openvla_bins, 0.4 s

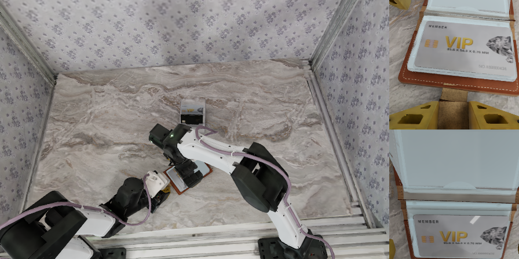R -39 140 910, 1 47 88, 61 70 -38, 92. L -105 199 914, 59 -20 78, 68 64 -36, 20. Camera 913, -2 -47 -88

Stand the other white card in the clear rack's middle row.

133 128 134 129 128 130 255 128 128 128 128 128 128 47
